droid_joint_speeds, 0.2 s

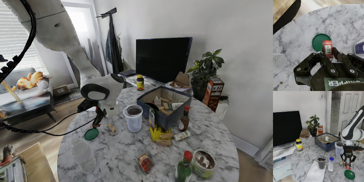R joints -3 25 11 -136 38 140 31, 399 145 72, -31 42 -85, 83 55 -3, 32. Camera 227 -353 524, 66 58 -47, 63 -77 -7

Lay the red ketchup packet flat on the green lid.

[0.01, 0.01, -0.01, 0.00, -0.01, 0.00, 0.01, 0.64]
